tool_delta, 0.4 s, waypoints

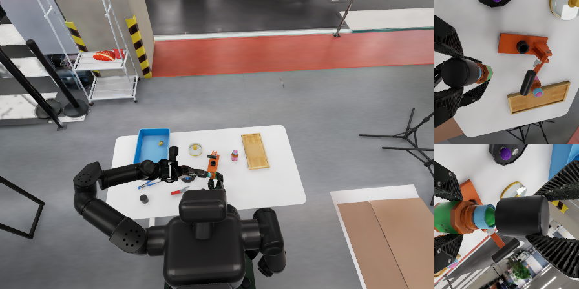R -8 1305 625, -11 29 95, 65 -70 29, 44. L -85 1222 591, 65 71 26, 75 -65 -12, 42. Camera 1405, 0 84 54, 100 -1 0

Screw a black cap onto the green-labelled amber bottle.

R500500500500500500456 L500500513498497497458
